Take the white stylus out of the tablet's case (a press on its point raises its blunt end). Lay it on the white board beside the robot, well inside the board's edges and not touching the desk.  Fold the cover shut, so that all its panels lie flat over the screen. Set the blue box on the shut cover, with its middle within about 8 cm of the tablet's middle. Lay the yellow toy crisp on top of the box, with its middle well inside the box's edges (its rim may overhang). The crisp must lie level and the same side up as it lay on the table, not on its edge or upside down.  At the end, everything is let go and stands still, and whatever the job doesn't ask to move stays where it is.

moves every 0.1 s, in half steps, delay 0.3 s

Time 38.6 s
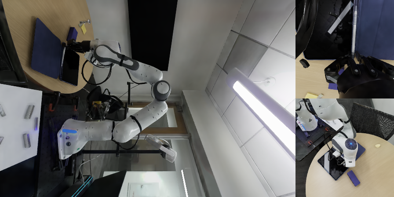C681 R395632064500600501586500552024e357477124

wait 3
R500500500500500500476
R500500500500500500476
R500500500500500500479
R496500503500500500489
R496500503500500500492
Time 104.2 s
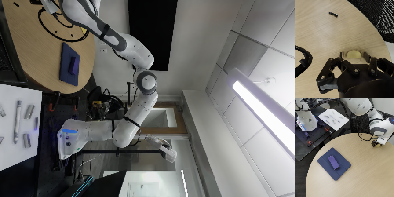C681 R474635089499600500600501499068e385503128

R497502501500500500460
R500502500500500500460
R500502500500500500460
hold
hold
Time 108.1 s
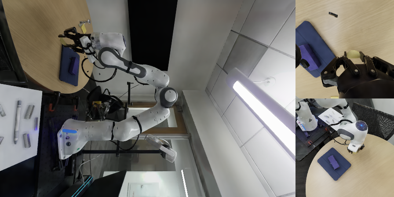C681 R410620081498600501600502498051e351468131

R433482482
R423482481
R442482482
R439484480
R436484481
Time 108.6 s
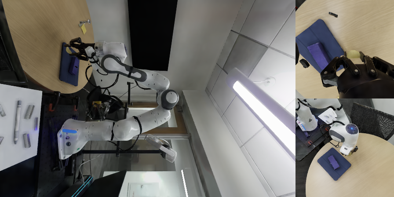C681 R396619079498600501600502498051e346466132

R424484478
R443484480
R440488478
R440490478
R438492477
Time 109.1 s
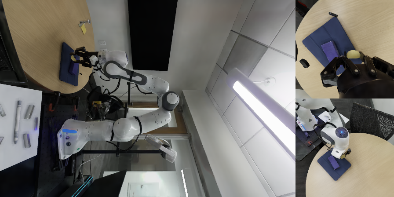C681 R380620078498600502600502498051e340464133

R455492479
R462494478
R470494479
R473496478
R473496478
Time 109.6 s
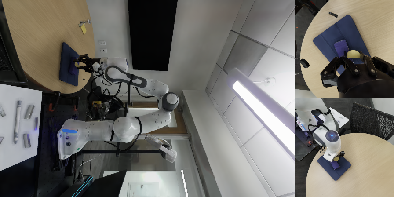C681 R369621077498600502600502498051e336463133

R477496478
R484496477
R492500479
R499504479
R501510478
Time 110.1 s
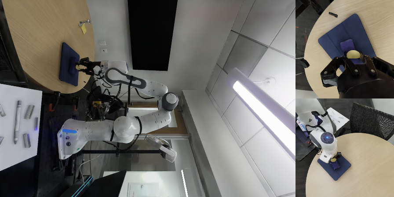C681 R363622076499600502600501498051e334463133

R503516479
R504514478
R507512477
R508506477
R509504476
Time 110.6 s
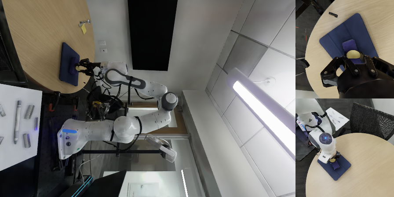C681 R362623076499600502600501497051e333463132

R507502475
R507502475
R507502477
R507502481
R505502489
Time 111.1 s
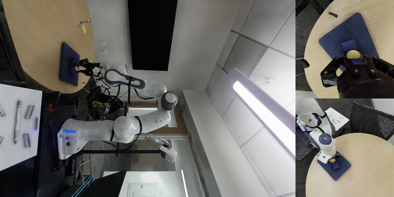C681 R362623076500600501600500498051e334464131

R504502495
hold
hold
hold
hold
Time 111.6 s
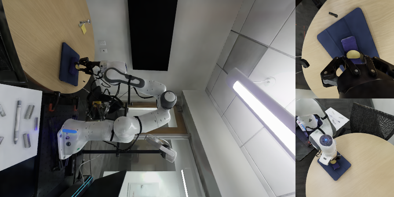C681 R363624073500600500600500500051e334465130

hold
hold
R498498504
R498498504
hold
hold
hold
hold
hold
R498498504
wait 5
R500496500500500500523
R500496500500500500523
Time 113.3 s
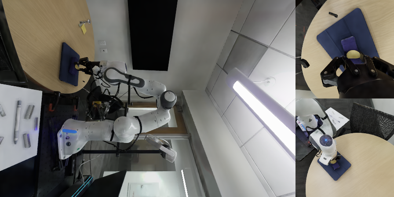C681 R363624074500600501600500499051e334465130

R500498500500500500523
R500498500500500500516
R499500502500500500507
hold
hold
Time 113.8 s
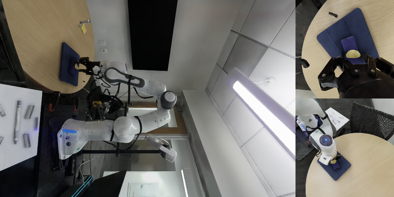C681 R363624073500600500600500499074e334464131

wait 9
R501484498
R501468498
R500438500
R499412502
R496394503
R494384504
R492414507
